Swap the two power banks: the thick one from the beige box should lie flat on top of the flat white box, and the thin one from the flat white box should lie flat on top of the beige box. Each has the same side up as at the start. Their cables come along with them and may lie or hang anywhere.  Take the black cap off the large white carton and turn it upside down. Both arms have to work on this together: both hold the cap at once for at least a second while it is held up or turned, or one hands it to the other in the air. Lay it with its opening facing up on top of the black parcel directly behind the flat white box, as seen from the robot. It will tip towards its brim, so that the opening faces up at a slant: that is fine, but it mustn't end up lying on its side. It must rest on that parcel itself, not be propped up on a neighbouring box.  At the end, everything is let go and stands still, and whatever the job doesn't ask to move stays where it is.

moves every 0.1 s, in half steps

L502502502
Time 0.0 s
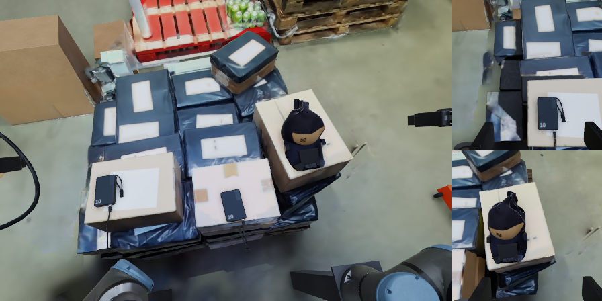C565 R614619327493587548599501512088 L383621298492588547599502515087

L508510513499500496500
L518520527497500492500
L532534543494500487500
L544544557492500487500
L561558568488500484500
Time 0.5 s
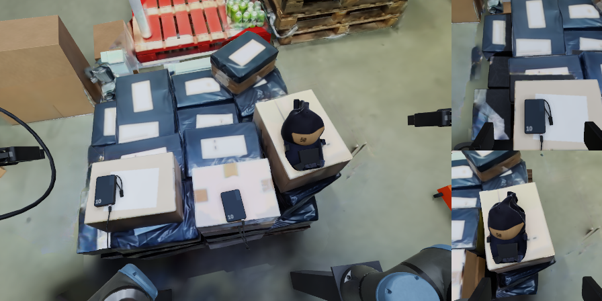C565 R614619327493587548599501512088 L390628307499590543599494515087

L580570576487500482500
L601582580483500481500
L624594579480498483500
L645604574478498487500
L665614563477498489500
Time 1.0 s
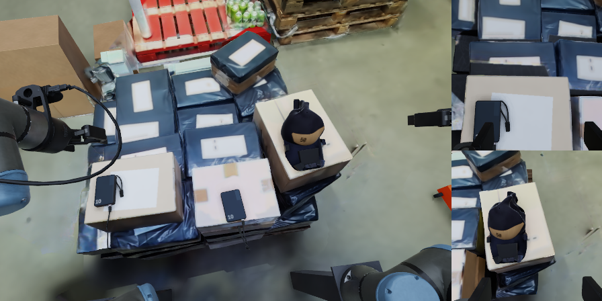C565 R614619327493587548599501512088 L416648324510595530597484517087

L681622549477498493500
L696630529477498495500
L705634508476498498500
L708638486475498502500
L704636463479498507500
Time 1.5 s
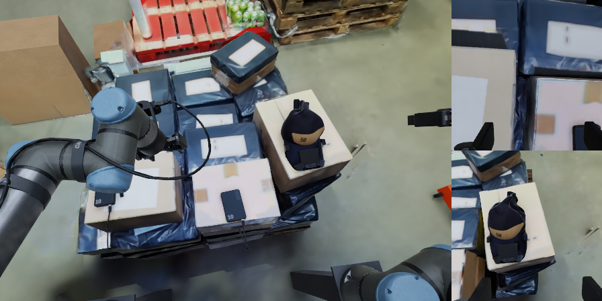C565 R614619327493587548599501512088 L461677327512599512597486522087

L692632443482498510500
L678624429486498510500
L660618418486498510500
L638606415490498511500
L613592418492498511500
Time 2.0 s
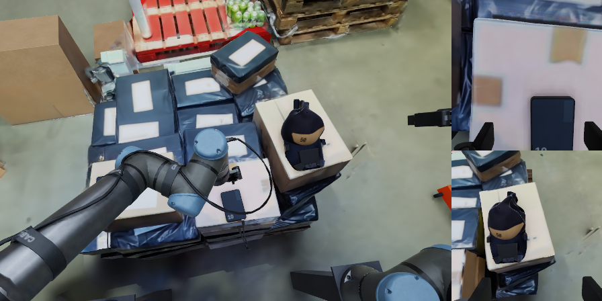C565 R614619327493587548599501512088 L498704311504600502597496524087

L588576426495500509500
L563556443497500506500
L537534465
L514516484
L503506496
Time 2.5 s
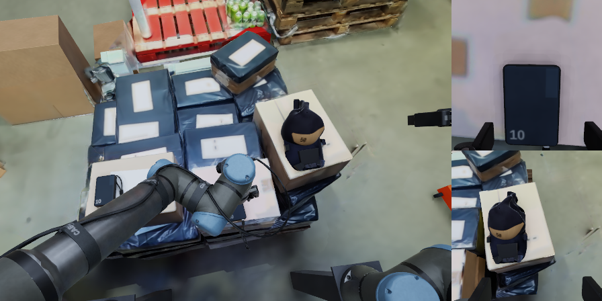C565 R614619327493587548599501512088 L509713301500600500597500525087

hold
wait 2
L498512500
L496524499
L494534499500502502500
L494534501
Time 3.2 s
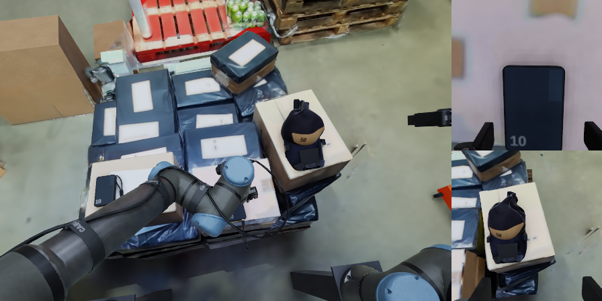C565 R614619327493587548599501512088 L508717301500600500597500524087

L494534501
L494532499
L496532499
L498532500
L500528500
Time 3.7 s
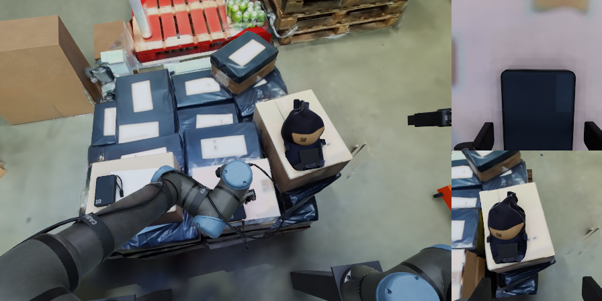C565 R614619327493587548599501512088 L508724301500600500597500524087

L500524500
L500520500
L500516498
L500512498
L500506500500502500460
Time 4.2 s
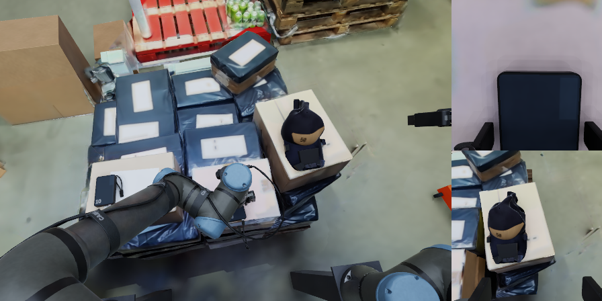C565 R614619327493587548599501512088 L508728301500600500597500524087

L500504500500502500460
L498500500500502500460
L498500498498500500460
L498500498498500500460
L500500500500500500460
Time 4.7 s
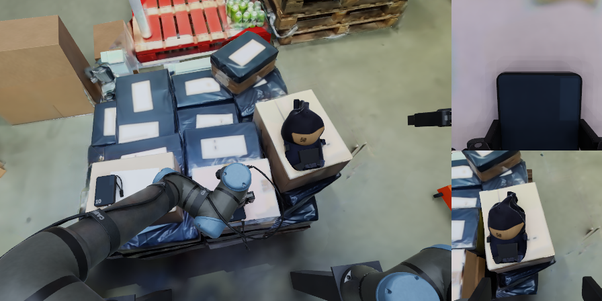C565 R614619327493587548599501512088 L508728301500600499597500523073

hold
hold
hold
hold
L500480500
L500460500
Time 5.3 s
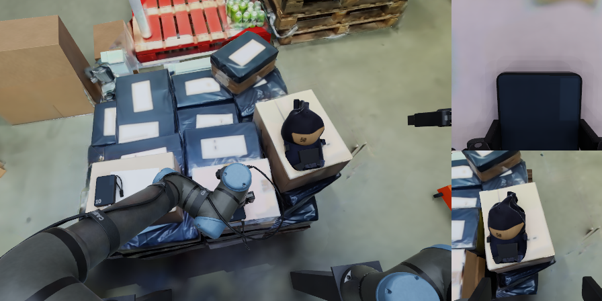C565 R614619327493587548599501512088 L507728301500600500597501523073

L494426501
L489408504
L479396507498504498490
L473396508494510497490
L466396509494508497490
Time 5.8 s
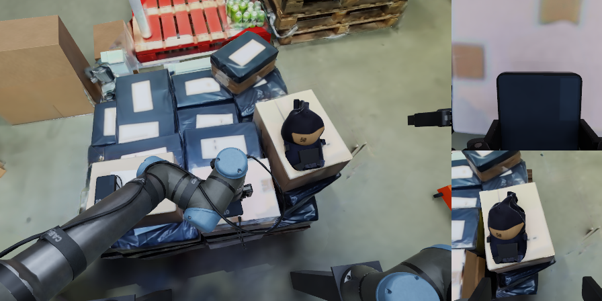C565 R614619327493587548599501512088 L504709301500600498598500521073

L466394509
L479432507
L491468505
L502500502
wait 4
L487502506
L448508525
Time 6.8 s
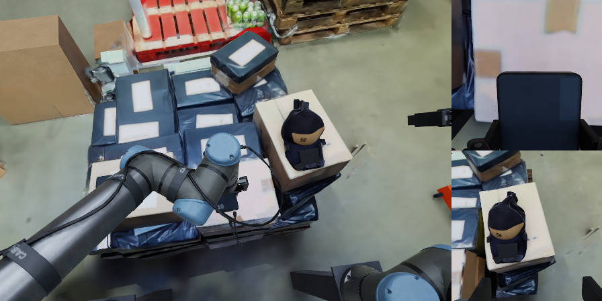C565 R614619327493587548599501512088 L498696303501600497598500519073

L392518545500502500490
L340526557498504500490
L308532555
L294534542498504500490
L300534523498504500490
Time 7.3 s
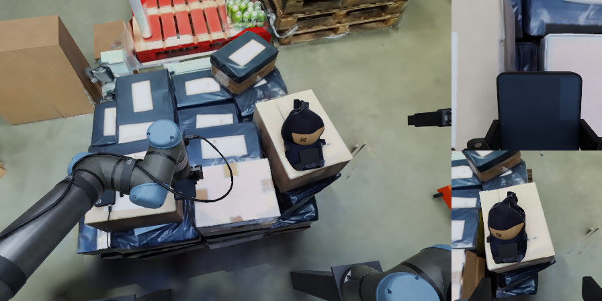C565 R614619327493587548599501512088 L461703314501600496599500517073

L321530506498504498490
L359524495
L408516493498502498490
L460506494
L490502497
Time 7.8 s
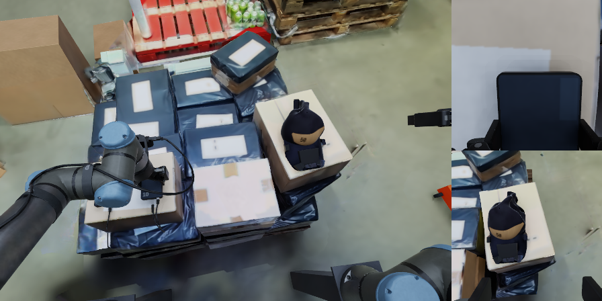C565 R614619327493587548599501512088 L437707314502600494599499515073

hold
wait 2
L500512498
L500524498
L500534500
L500526498
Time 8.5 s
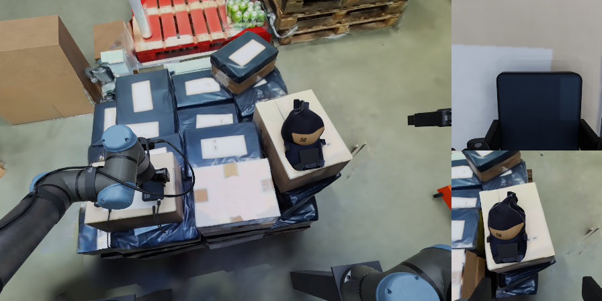C565 R614619327493587548599501512088 L437711314502600494599499515073

L500520500
L500518498
L500518500
L500514498
L500508500500500500514
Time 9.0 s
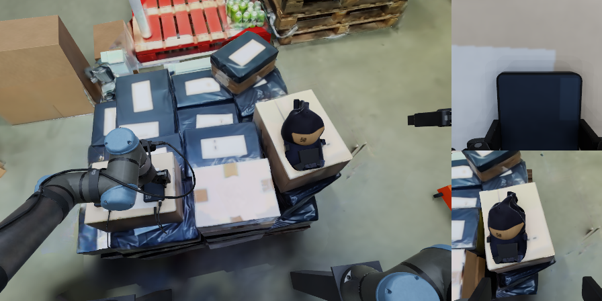C565 R614619327493587548599501512088 L437714314502600494599499515073

L500504498500500500514
L500502500500500500514
L500500498500500500511
L500500500
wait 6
L500474500
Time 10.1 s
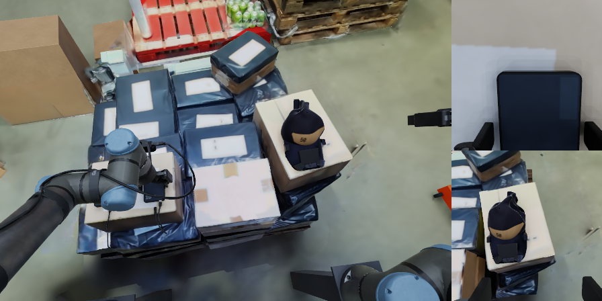C565 R614619327493587548599501512088 L437714314502600494599499515087

L500448500
L492420497
L482412495
L484438496
L492472499
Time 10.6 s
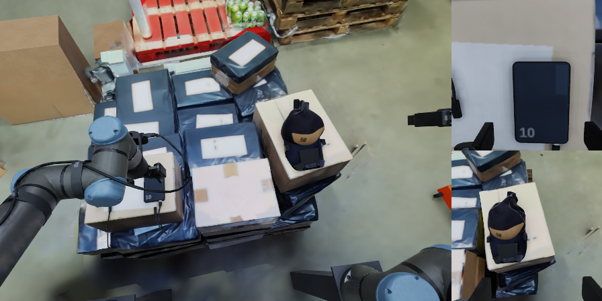C565 R614619327493587548599501512088 L435699313502600494599499515087

hold
hold
L480498497
L429496490502500500500
L369496473506500501500
L327496452508502503500
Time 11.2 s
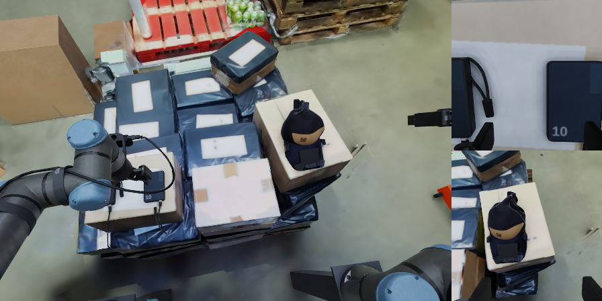C565 R614619327493587548599501512088 L420699310502600496599499514087

L325498438508502503500
L350498435506502503500
L402500451
L455500475
L489500492
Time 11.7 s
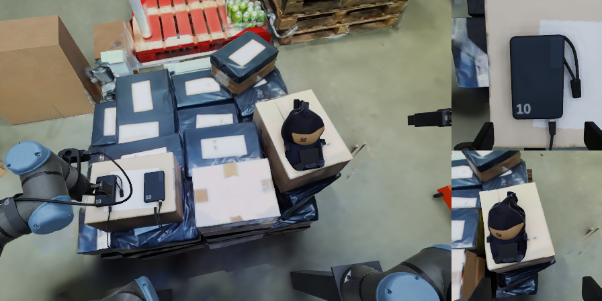C565 R614619327493587548599501512088 L395699300500600500599500513087

hold
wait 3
L502512498
L502524498
L502534500
L502534500
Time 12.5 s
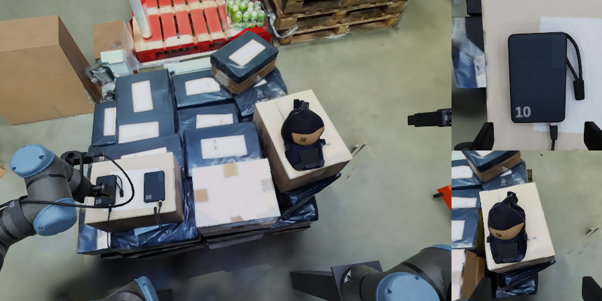C565 R614619327493587548599501512088 L395702300500600500599500513087

L502534500
L502534500
L502526500
L502526500
L502526500
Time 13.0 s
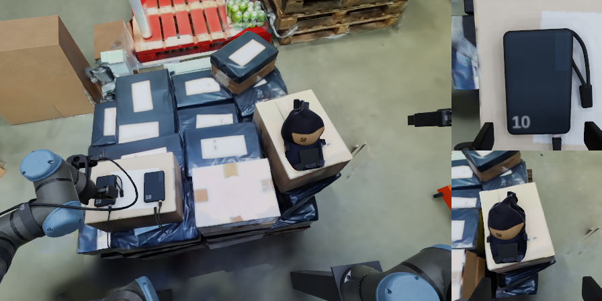C565 R614619327493587548599501512088 L396709300500600500599500513087

L500528500
L500524500
L500522500
L500516500
L500512500
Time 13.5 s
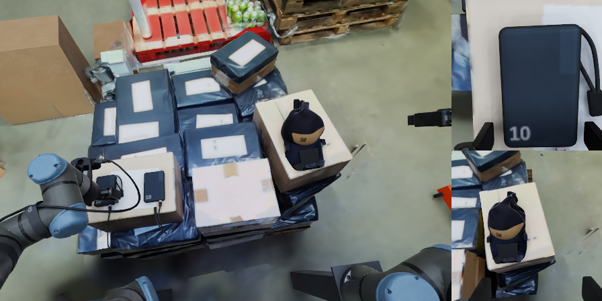C565 R614619327493587548599501512088 L396714300500600500599500513087

L500506500500500502460
L500504500500500502460
L500500500500500500460
L500500500500500500460
L502500500500500500460
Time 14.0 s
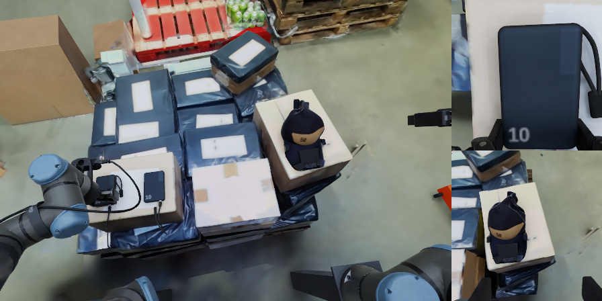C565 R614619327493587548599501512088 L396714300500600500599500513068

L502500500500500500460
L500500500500500500460
hold
hold
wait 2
L500480500
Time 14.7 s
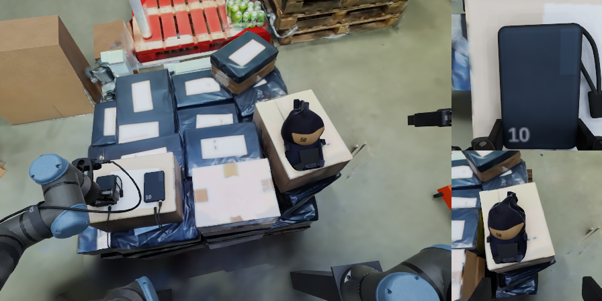C565 R614619327493587548599501512088 L396714300500600500599500513068

L500460500
L512430502
L522416501
L544406502504504501490
L554406502508508501490
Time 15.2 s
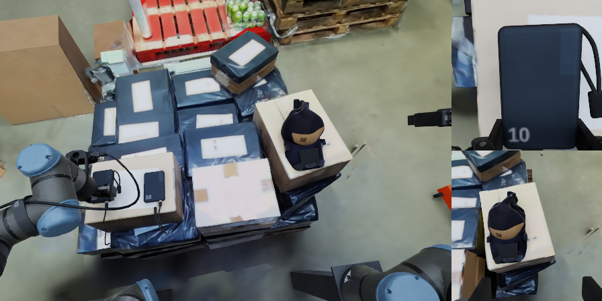C565 R614619327493587548599501512088 L399700299500600500599500513068

L564406501506508499490
L563406501
L540438502
L518472503
hold
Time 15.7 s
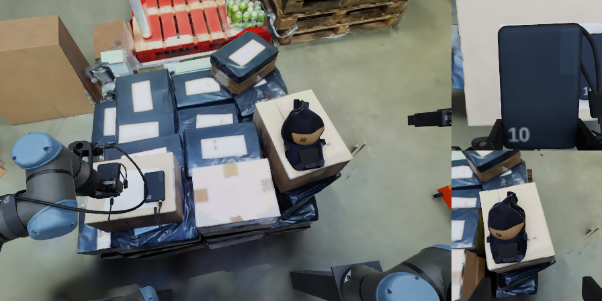C565 R614619327493587548599501512088 L410684300500600502600500510068

hold
hold
hold
L509504505
L534514519
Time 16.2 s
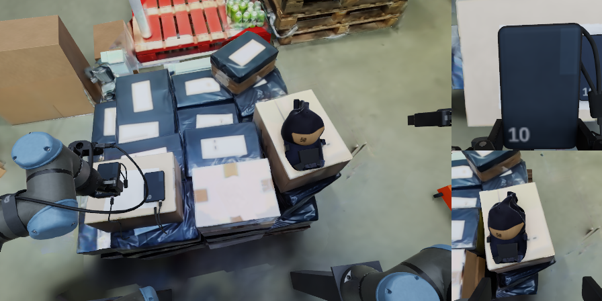C565 R614619327493587548599501512088 L411685300500600502600500510068

L573528539
L618542552502502502490
L658558554
L694572545
L719584526502502500490
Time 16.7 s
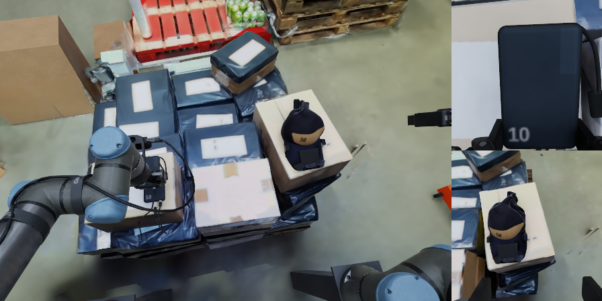C565 R614619327493587548599501512088 L443696311499600503600501509068

L733590498
L731594469502504500490
L716590449
L683582436502502500490
L641566438
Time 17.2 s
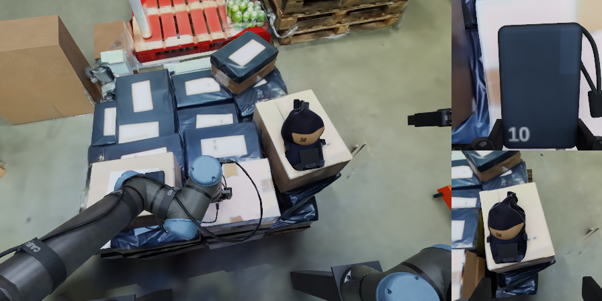C565 R614619327493587548599501512088 L491716302499600505600500507068

L587542456
L537518481
L509504495
hold
hold
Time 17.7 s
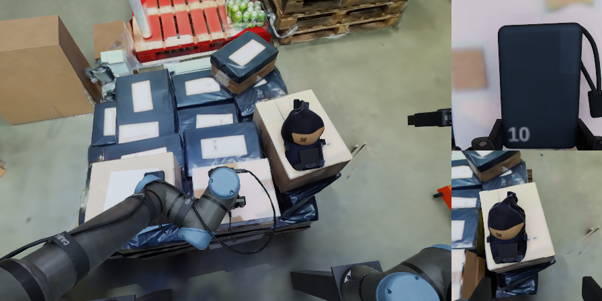C565 R614619327493587548599501512088 L499720298499600505600500507068

hold
hold
hold
L498514500
L500524500
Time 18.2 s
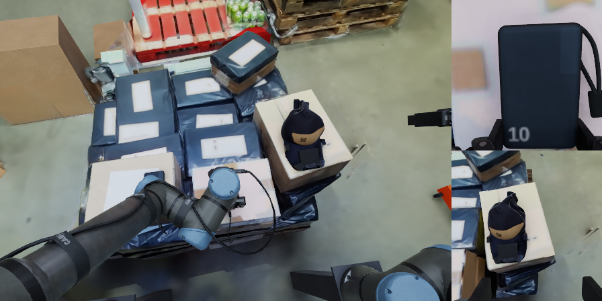C565 R614619327493587548599501512088 L499721298499600505600501507068

L500534500
L500524500
L498520498
L498518500
L500518500
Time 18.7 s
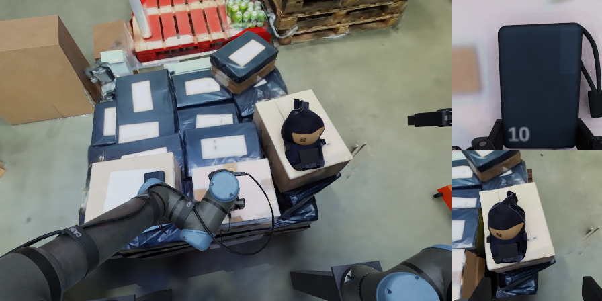C565 R614619327493587548599501512088 L499726298499600505600501507068

L500512500
L500506500500502500519
L500502500500502500519
L500502500500502500519
L498500500500500500515
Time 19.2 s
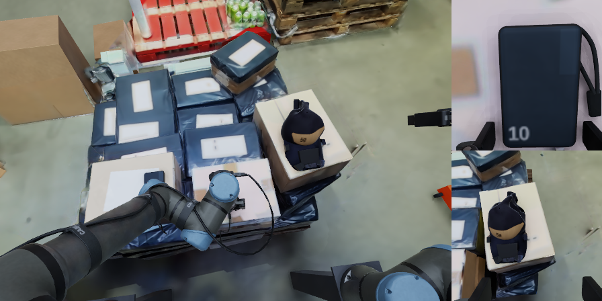C565 R614619327493587548599501512088 L499727298499600505600501506086

hold
hold
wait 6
L500472500
L500446500
L496436512503504494500
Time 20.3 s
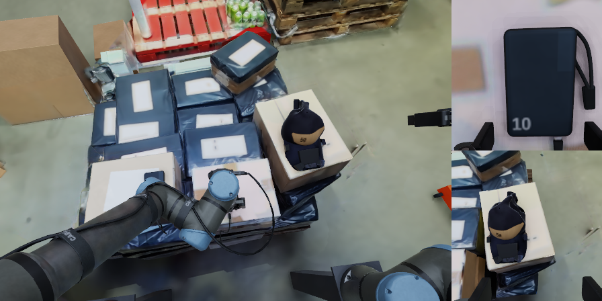C565 R614619327493587548599501512088 L499722298499600505600500506087

L493448521504510488500
L484442538507518477500
L479426547508524471500
L474416555511528467467
L476418555511528469467
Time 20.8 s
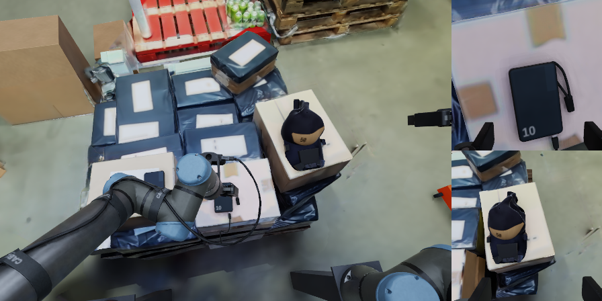C565 R614619327493587548599501512088 L495708306517598509598484492087

L474422553511526469467
L476422555511526467482
L475422557511528467500
L475424557511528467500
L474426555511528469500
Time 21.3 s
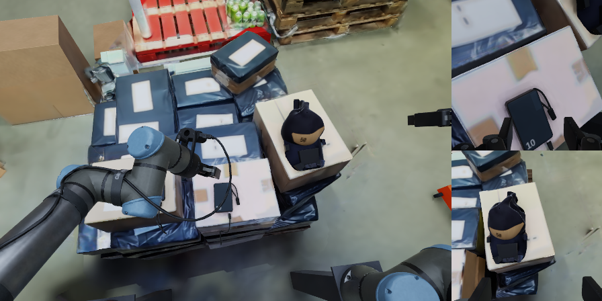C565 R614619327493587548599501512088 L489689320546588510585460467054

L474426555511526467500
L474428555511526467500
L474430555511526467500
L474434555511528469500
L474434555511528469500
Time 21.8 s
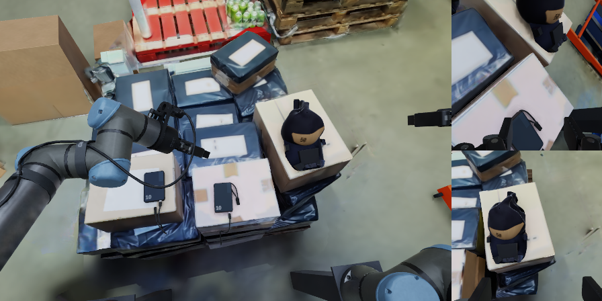C565 R614619327493587548599501512088 L483673332568573505564444447054

L474436555511528467500
L474438555509528467500
L474442555509528467500
L474442555511526469500
L474444555511526467500
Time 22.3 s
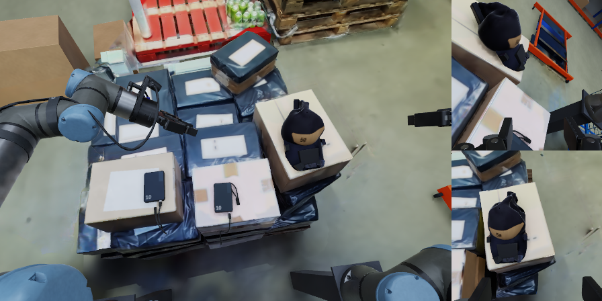C565 R614619327493587548599501512088 L477659344584554493535437431054

L472444554511526467500
L471448556511528467500
L471450556511528469500
L472452554511528469500
L472452554511526467500
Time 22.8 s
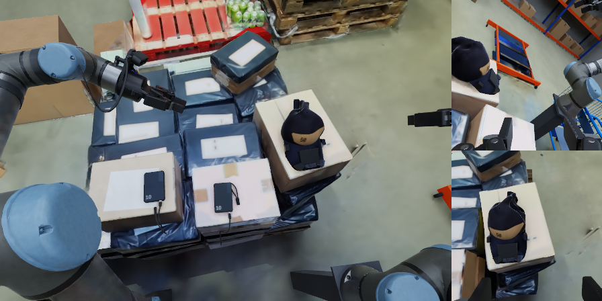C565 R614619327493587548599501512088 L470647356592532477502438422054

L472456554511526467500
L472458554509526467500
L475466547508524473500
L478474537507520477500
L489488521504510488500
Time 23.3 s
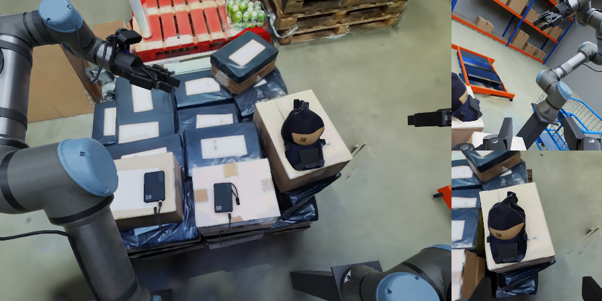C565 R614619327493587548599501512088 L464638366592514462475446420054

L497498510501504496500
hold
hold
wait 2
R497502506
R489504523496502499500
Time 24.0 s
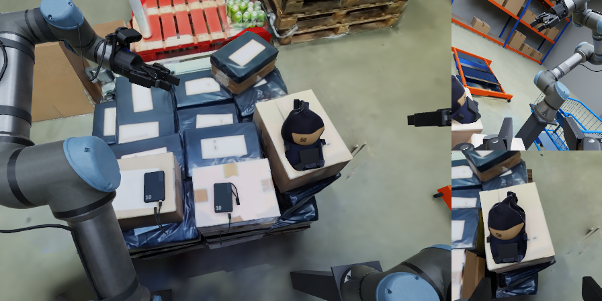C565 R613619328493587548599501512088 L464638367591514462474446420054

R477512549492504501500
R463520575486506500500
R453534598484508502500
R446548619480510501500
R442568635478512501500
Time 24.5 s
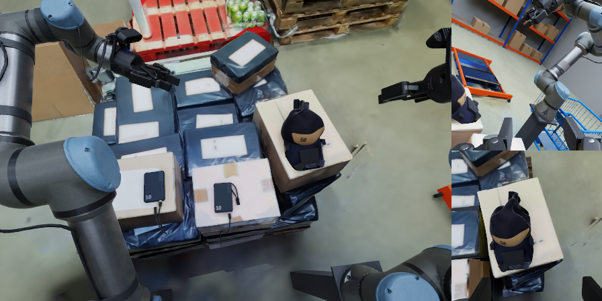C565 R604627348495593537600502506088 L464638367591514461474446420054

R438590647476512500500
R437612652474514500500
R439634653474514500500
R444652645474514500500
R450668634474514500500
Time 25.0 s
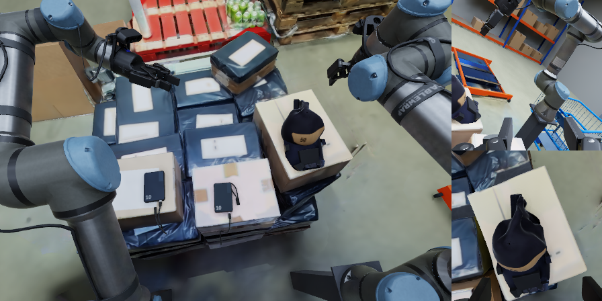C565 R590655381498598518600503495088 L464638367591513461474446420054

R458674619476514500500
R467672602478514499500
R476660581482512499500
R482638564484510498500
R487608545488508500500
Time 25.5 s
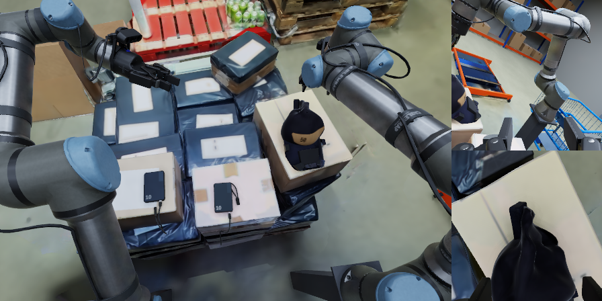C565 R584691401500600502599500485088 L464638367591514461474446420054

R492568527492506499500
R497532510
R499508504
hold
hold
